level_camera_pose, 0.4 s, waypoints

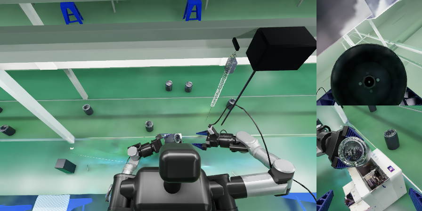R 220 1075 445, -88 38 28, 41 34 84, 102. L 68 1120 460, 92 -7 38, -35 -52 78, 69. Camera 1345, -2 83 55, 100 3 0
R555769361412538528541534584102 L517780365592493538465448578069

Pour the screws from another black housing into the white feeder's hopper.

R555769361412537529542534584103 L517780365592492538463451579046
